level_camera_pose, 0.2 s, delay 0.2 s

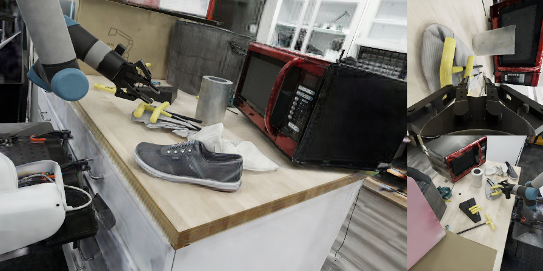R -117 211 792, 88 47 7, 47 -88 -6, 29. Camera 300, 7 36 93, 98 -20 0
R471553448588547507547412494029

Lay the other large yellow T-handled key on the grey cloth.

R467547448574568506568427495050
